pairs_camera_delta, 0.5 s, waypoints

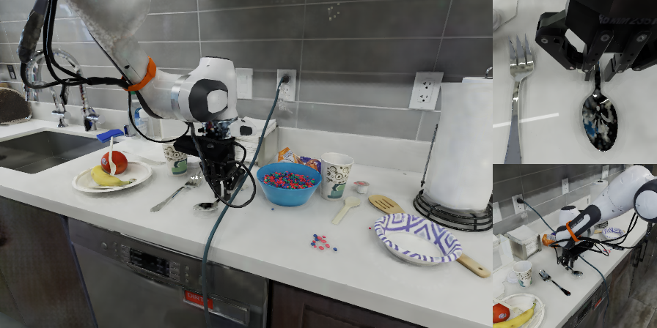R -64 83 740, 0 92 39, 82 22 -53, 30. Camera 385, 0 -92 -39

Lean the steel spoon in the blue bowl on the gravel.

position x=+0 y=+1 z=+4 rotation rx=+0.8 ry=+0.5 rz=-0.1 grip=+1
